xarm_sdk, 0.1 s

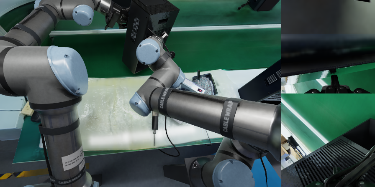R 622 -176 234, 75 -33 -57, -21 71 -68, 1. L 765 -83 221, -5 -84 -54, -11 55 -83, 0. Camera 77 0 753, 44 -10 -89, -11 -99 5
right.set_servo_cartesian([622.0, -176.1, 234.0, -130.2, 27.6, -134.8])
right.set_gripper_position(7)
left.set_servo_cartesian([765.1, -83.2, 220.5, -123.3, -7.1, -178.8])
left.set_gripper_position(3)

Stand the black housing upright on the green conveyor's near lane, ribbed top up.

right.set_servo_cartesian([634.5, -179.8, 225.6, -126.0, 27.1, -135.5])
right.set_gripper_position(4)
left.set_servo_cartesian([775.5, -104.2, 210.2, -119.7, -5.7, -182.2])
left.set_gripper_position(0)
